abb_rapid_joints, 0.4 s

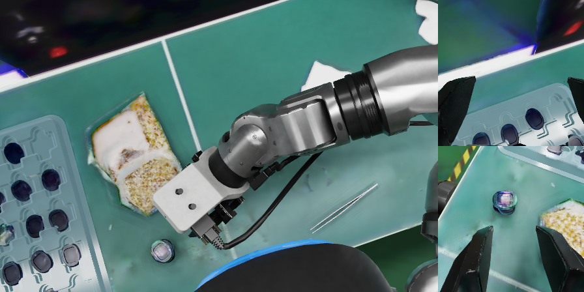R joints -96 -47 90 -24 65 21 27, 163 58 69, -28 63 -72, 92 40 -1, 37. L joints -39 60 13 4 -19 66 -46, 359 279 108, 73 -30 -61, -36 -93 3, 82. Camera 114 28 661, 20 -7 -98, -32 -95 0
T_ROB_R: MoveAbsJ [-96.1,-46.6,89.9,-23.6,64.5,21.2,27.3], vmax, fine, tool0;
T_ROB_R: g_MoveTo 37.5;
T_ROB_L: MoveAbsJ [-39.4,60.4,12.8,3.7,-18.9,66.2,-46.4], vmax, fine, tool0;
T_ROB_L: g_MoveTo 81.8;

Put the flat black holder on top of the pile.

T_ROB_R: MoveAbsJ [-96.8,-49.3,89.3,-24.3,64.4,20.0,30.3], vmax, fine, tool0;
T_ROB_R: g_MoveTo 36.4;
